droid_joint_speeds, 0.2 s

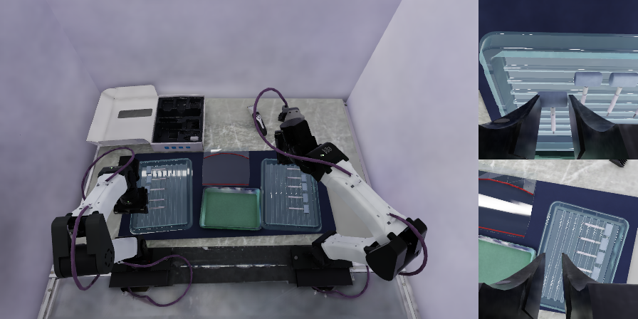R joints 32 69 69 -44 16 16, 286 -163 243, 72 14 -68, 18 -98 0, 20. L joints 3 71 38 -57 -11 -92, 172 316 49, -2 19 -98, 99 10 0, 31. Camera -177 2 965, 52 -3 -86, -2 -100 3

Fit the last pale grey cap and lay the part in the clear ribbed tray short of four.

[0.00, 0.00, 0.00, 0.00, 0.00, 0.00, 0.76, 0.09, 0.05, -0.12, 0.18, 0.00, 0.08, 1.00]
